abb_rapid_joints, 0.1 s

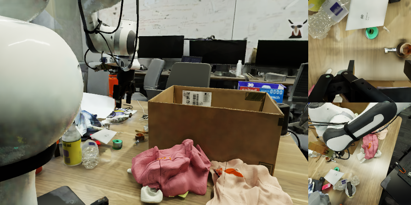R joints 32 34 8 -95 1 129 105, 520 446 220, -6 9 -99, 92 39 -2, 79. Camera 8 -257 469, 68 68 -27, 71 -71 0
MoveAbsJ [31.6,33.6,8.4,-95.4,0.5,129.1,104.8], vmax, fine, tool0;
g_MoveTo 79.2;

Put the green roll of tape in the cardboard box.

MoveAbsJ [26.0,42.3,13.2,-97.6,8.4,141.8,95.5], vmax, fine, tool0;
g_MoveTo 79.7;
